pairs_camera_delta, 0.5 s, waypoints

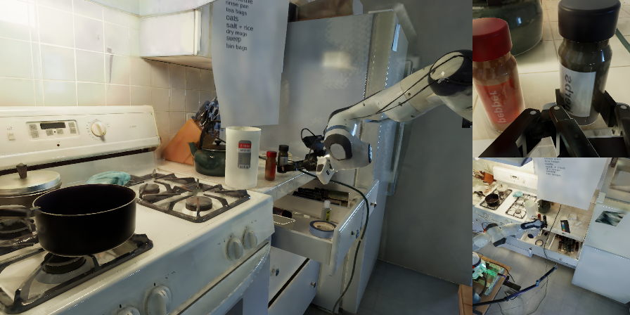R 191 43 1221, -77 16 62, 61 -11 79, 40. Camera 317, 5 -98 -20

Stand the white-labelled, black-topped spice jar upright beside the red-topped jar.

position x=-8 y=-7 z=+9 rotation rx=+1.6 ry=-0.2 rz=+0.9 grip=-37
